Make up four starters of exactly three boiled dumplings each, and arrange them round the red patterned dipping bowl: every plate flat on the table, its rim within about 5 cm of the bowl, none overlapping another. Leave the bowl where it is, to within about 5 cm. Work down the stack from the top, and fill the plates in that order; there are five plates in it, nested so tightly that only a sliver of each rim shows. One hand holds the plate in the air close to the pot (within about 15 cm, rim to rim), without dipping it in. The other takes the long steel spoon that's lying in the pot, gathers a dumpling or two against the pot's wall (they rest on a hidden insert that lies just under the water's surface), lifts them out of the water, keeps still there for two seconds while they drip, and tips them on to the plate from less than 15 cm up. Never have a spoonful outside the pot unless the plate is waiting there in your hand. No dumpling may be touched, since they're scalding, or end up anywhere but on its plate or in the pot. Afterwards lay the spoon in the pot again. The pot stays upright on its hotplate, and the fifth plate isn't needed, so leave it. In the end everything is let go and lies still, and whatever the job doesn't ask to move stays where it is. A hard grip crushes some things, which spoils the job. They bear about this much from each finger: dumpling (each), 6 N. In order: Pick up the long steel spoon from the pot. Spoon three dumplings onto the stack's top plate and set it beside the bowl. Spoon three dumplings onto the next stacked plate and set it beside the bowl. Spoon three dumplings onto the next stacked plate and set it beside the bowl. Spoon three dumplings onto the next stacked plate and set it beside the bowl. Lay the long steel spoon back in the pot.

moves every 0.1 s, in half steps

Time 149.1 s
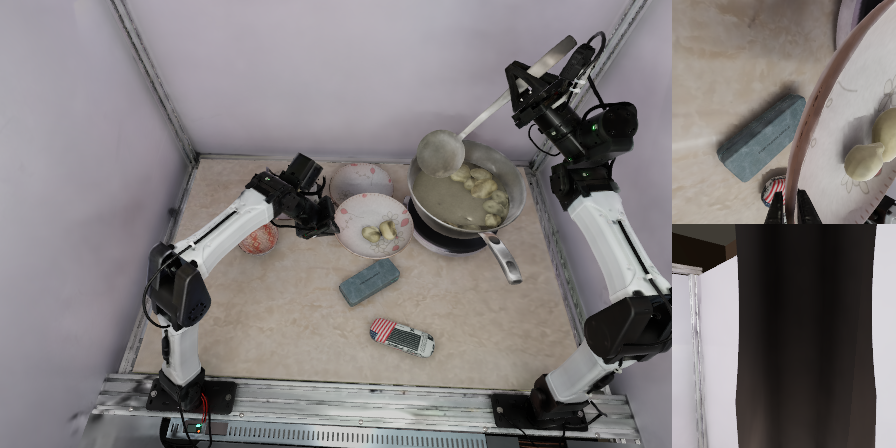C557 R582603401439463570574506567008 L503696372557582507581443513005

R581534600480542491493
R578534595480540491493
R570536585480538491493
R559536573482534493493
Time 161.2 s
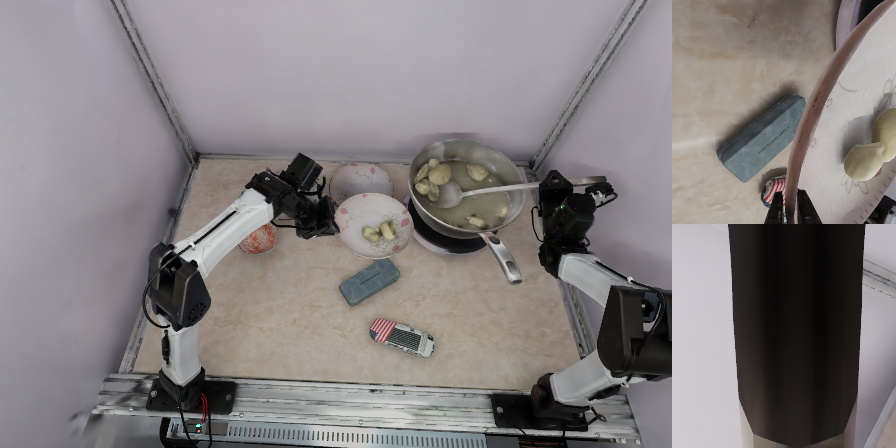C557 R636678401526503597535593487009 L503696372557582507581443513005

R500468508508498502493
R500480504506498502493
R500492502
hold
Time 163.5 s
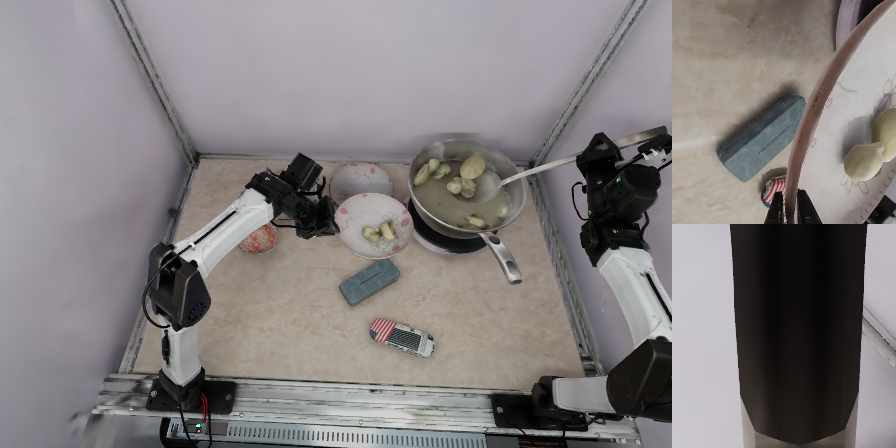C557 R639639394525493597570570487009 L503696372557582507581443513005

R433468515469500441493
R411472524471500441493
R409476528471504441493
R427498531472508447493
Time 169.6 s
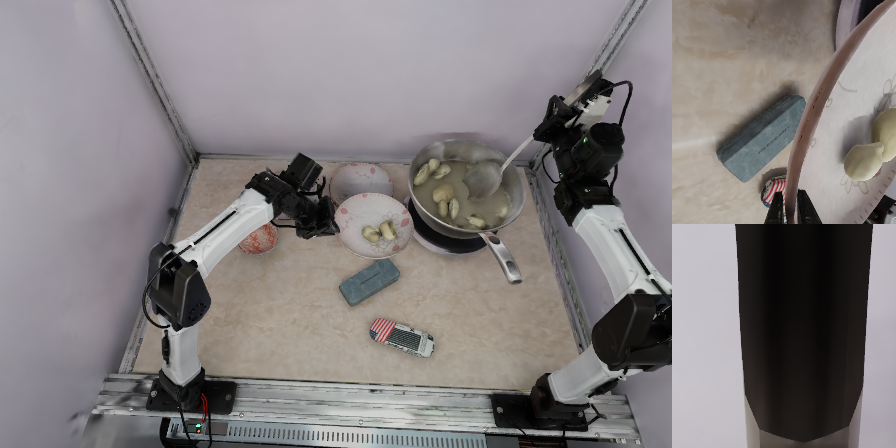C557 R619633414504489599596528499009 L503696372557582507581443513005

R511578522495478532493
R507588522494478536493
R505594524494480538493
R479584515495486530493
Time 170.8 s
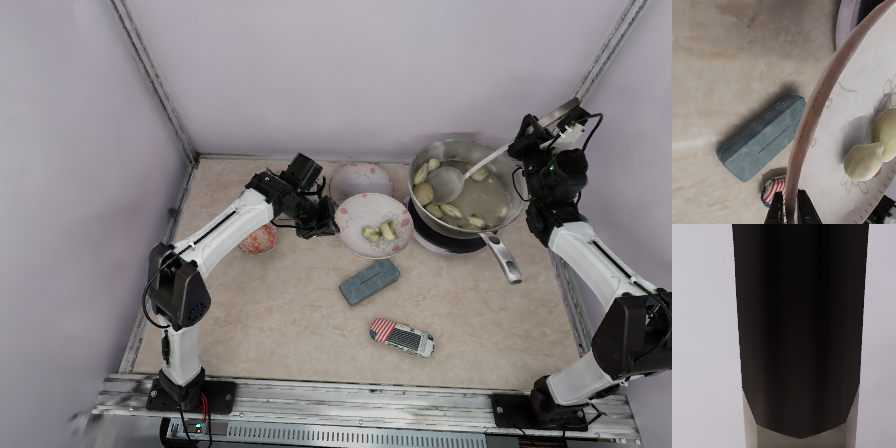C557 R608642410505484599588548503009 L503696372557582507581443513005

R487558487489510515493
R518576497487502529493
R538590504488498539493
R532586509488494537493
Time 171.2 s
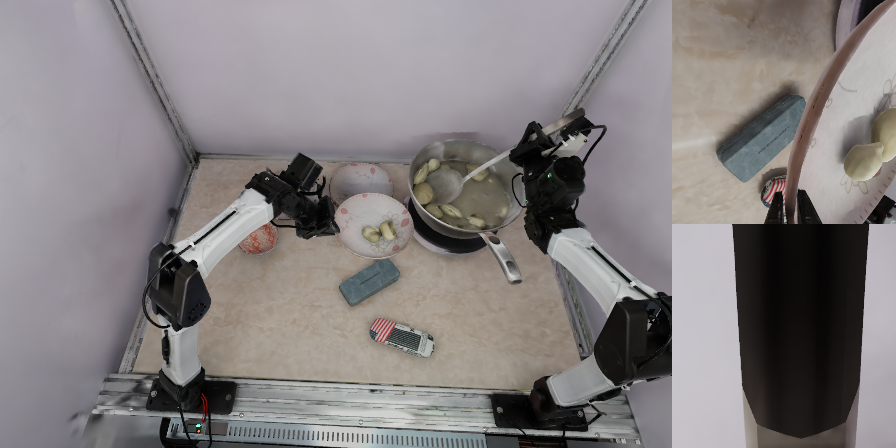C557 R612646407513486598583556497009 L503696372557582507581443513005

R535592510490492541493
R535592510492488542493
R527584511494488540493
R525592513494486546493
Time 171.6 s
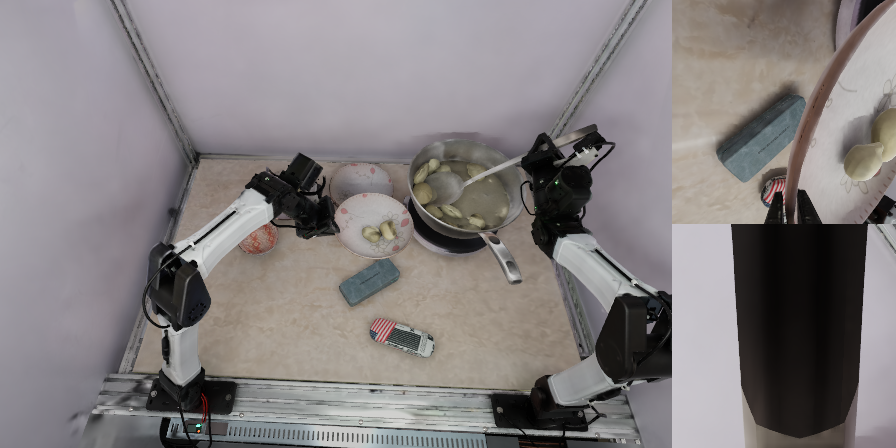C557 R621654407516490598573568495009 L503696372557582507581443513005

R525600515494486550493
R517586513496488542493
R513594513496486548493
R511600512496486552493
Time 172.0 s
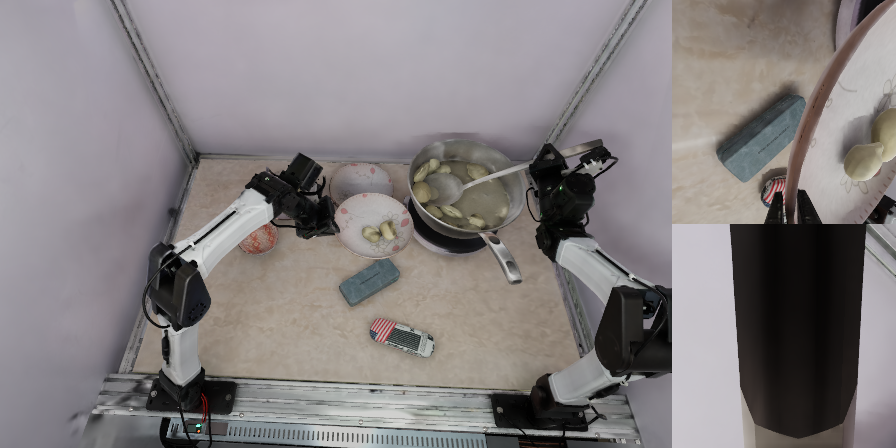C557 R628663408518494598561579493009 L503696372557582507581443513005

R502584510498486546493
R502588510500486550493
R498580510500486548493
R500578508502486550493
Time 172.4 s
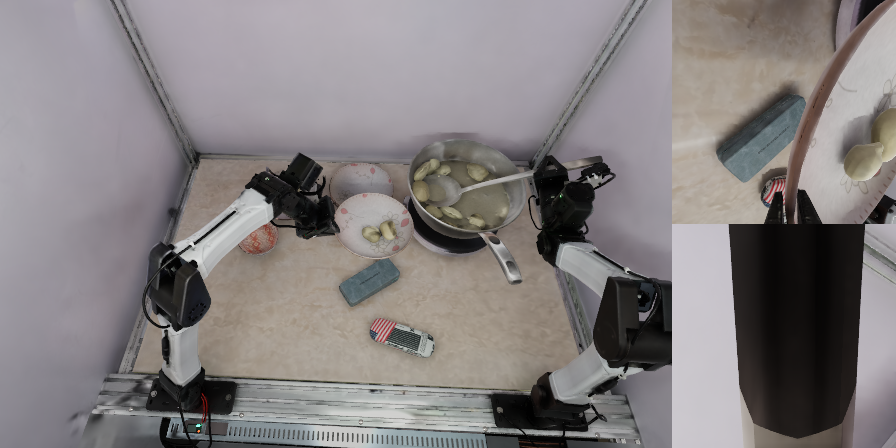C557 R633674408520499598547588492009 L503696372557582507581443513005

R504556510502486544493
R506534508504486536493
R508516506505488528493
R508494506505490514493
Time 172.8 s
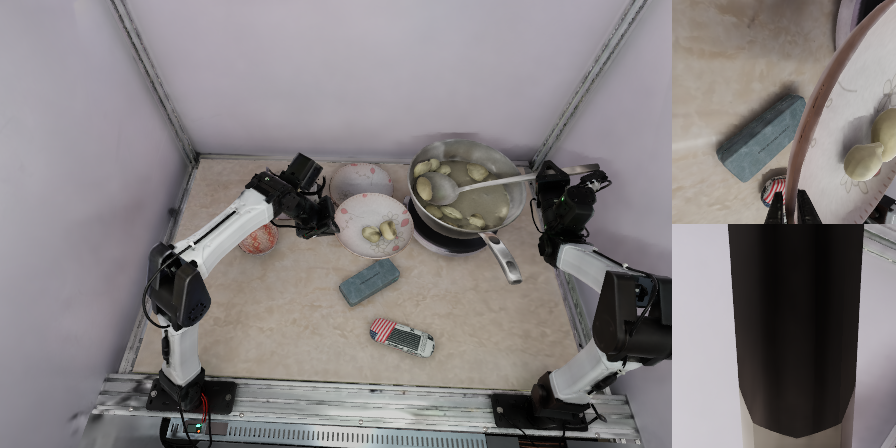C557 R634677408515500599535594494009 L503696372557582507581443513005

R514478503502494502493
R510482506
R506486504
R502494502
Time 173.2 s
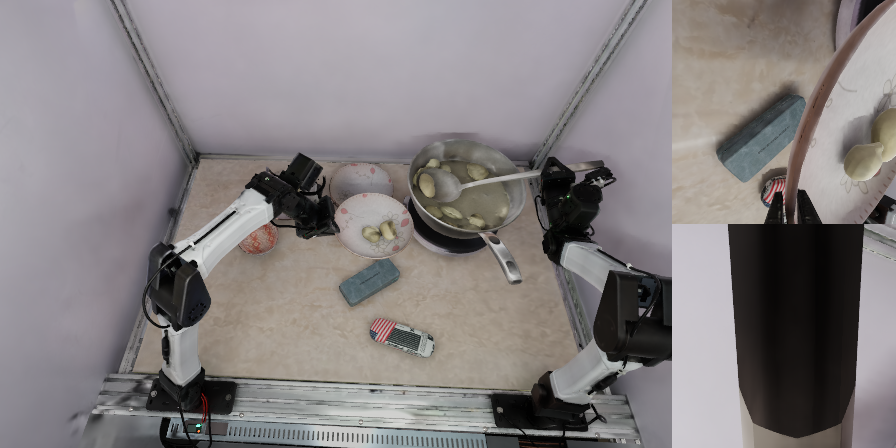C557 R635675409514499599534594497009 L503696372557582507581443513005

hold
hold
hold
R504498500
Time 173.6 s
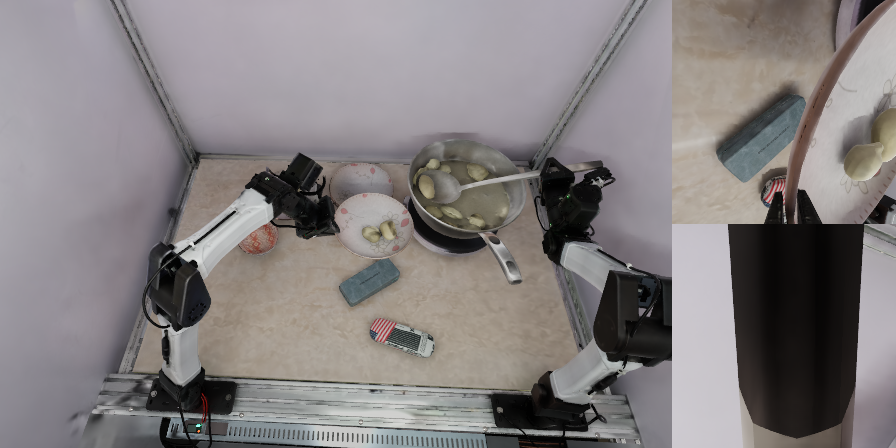C557 R635676409513500599534594496009 L503696372557582507581443513005

R504496500
R504494500
R502494500
R500494500
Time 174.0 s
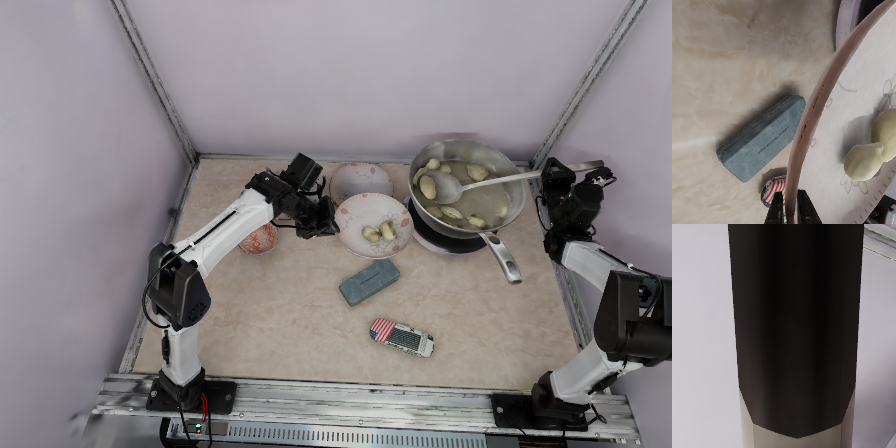C557 R635675409513500599534594495009 L503696372557582507581443513005

R500496498
R500496498
hold
hold
hold
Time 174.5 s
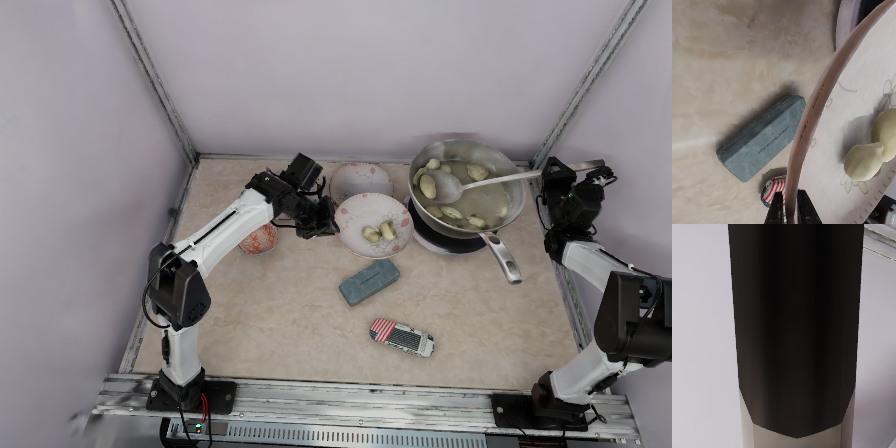C557 R635675409513500599535594496009 L503696372557582507581443513005

hold
hold
hold
hold
hold
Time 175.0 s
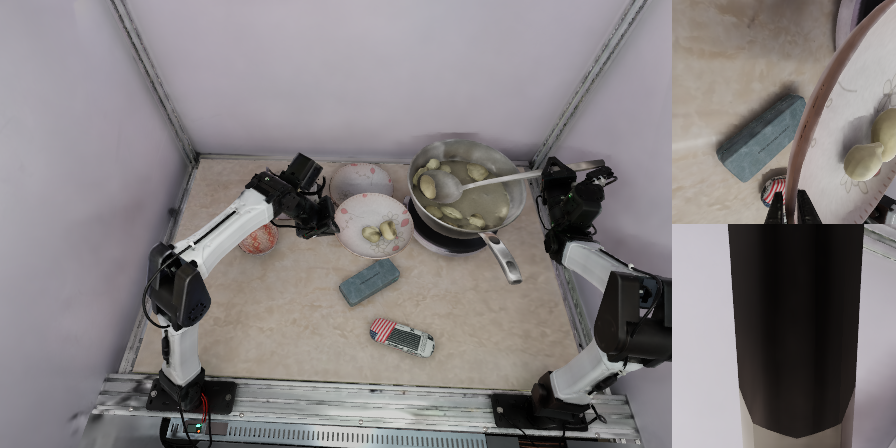C557 R635675409513500599535594496009 L503696372557582507581443513005

hold
hold
hold
hold
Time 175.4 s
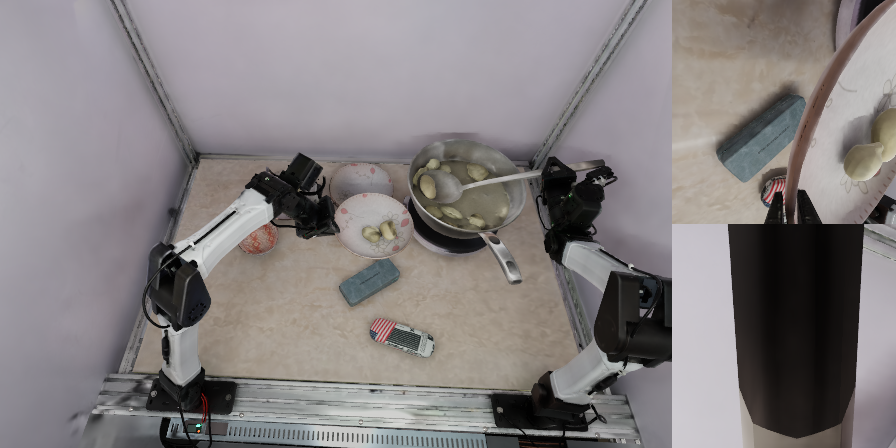C557 R635675409513500599535594496009 L503696372557582507581443513005

hold
hold
hold
hold
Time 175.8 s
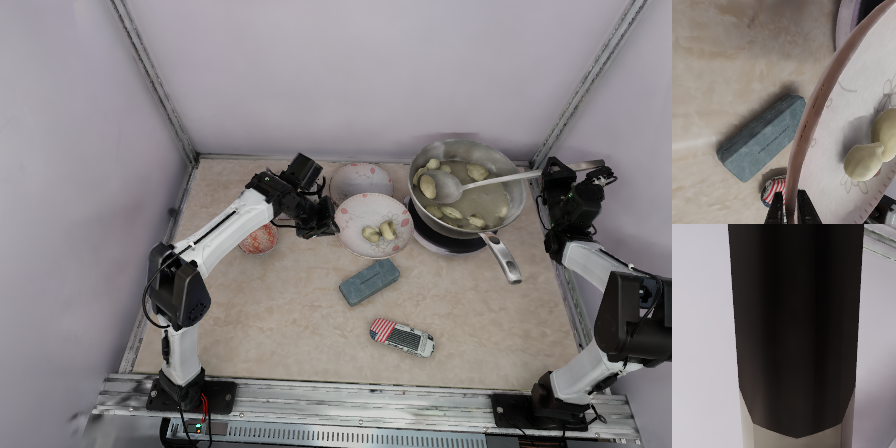C557 R635675409513500599535594496009 L503696372557582507581443513005

hold
hold
hold
hold
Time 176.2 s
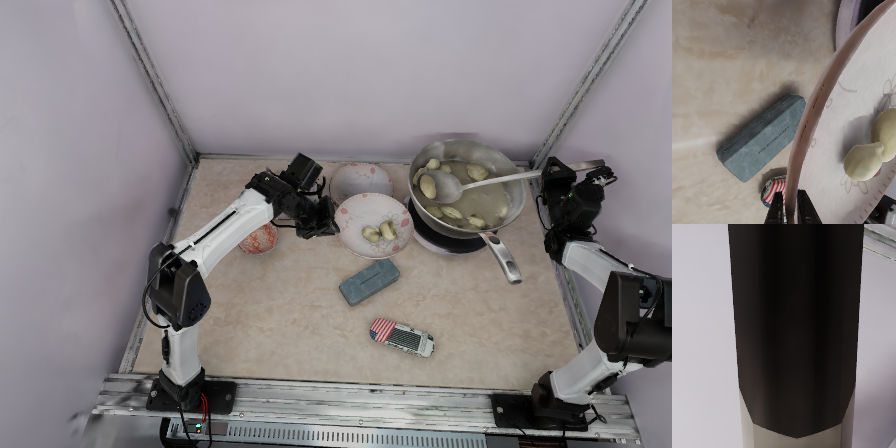C557 R635675409513500599535594496009 L503696372557582507581443513005

hold
hold
hold
hold
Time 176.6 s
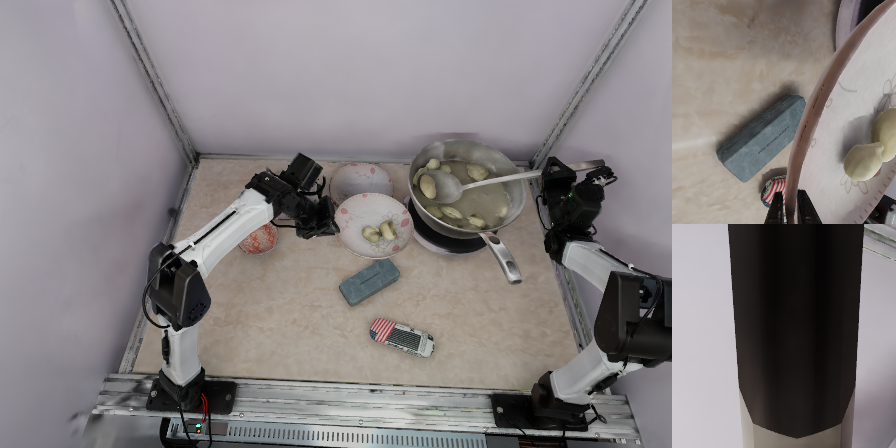C557 R635675409513500599535594496009 L503696372557582507581443513005

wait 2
R498490502
R496480502
R488454509502496500492
R481432515502492500493
